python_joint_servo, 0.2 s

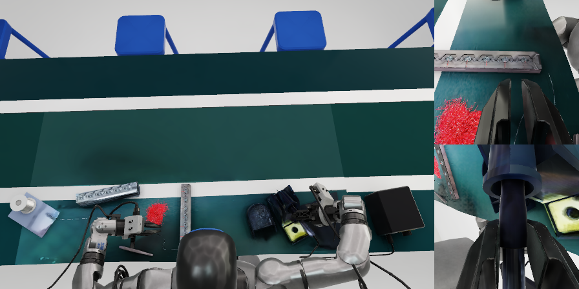R joints -67 -97 81 17 94 67 60, 176 -252 115, 4 68 -73, -12 -72 -68, 19. L joints 12 74 0 2 -42 -23 -78, 151 178 76, 0 -89 -47, -100 -1 1, 9. Camera 44 -13 1075, 36 0 -93, -2 -100 -1
right.servo_j([-1.162, -1.700, 1.414, 0.300, 1.646, 1.172, 1.042])
right.gripper.move(0.019)
left.servo_j([0.202, 1.284, -0.005, 0.033, -0.727, -0.396, -1.357])
left.gripper.move(0.009)

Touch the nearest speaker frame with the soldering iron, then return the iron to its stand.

right.gripper.move(0.010)
left.gripper.move(0.008)
